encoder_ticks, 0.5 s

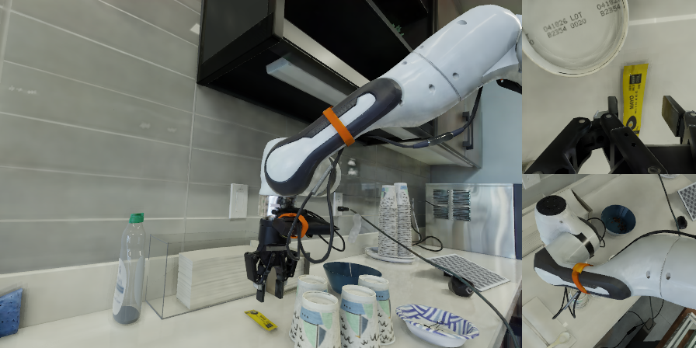R joints 10 25 0 -101 1 127 16, 649 120 66, 0 3 -100, 10 99 3, 48. Camera 232 524 283, 76 -65 8, -65 -76 6
2164,2337,2044,903,2063,3498,2229,48

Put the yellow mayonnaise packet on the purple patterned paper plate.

2179,2373,2037,936,2044,3493,2271,48
